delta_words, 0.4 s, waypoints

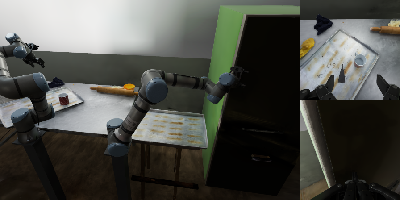R 608 545 1118, 60 43 67, 75 0 -67, 0. L -919 531 1411, 7 88 48, 99 0 -14, 88. Camera 965, 0 52 86, 100 0 0

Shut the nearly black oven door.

R left 46 up 47 near 58 tipaway 0 open 40 L open 1
